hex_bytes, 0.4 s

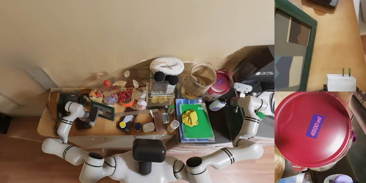R 594 975 382, 9 91 40, 97 1 -24, 42. L -348 1125 273, 3 100 -1, -16 0 -99, 52. Camera 1190, 0 91 42, 100 0 0

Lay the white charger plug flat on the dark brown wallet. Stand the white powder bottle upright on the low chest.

8008008008008008008546297CC7FC7FF804802566
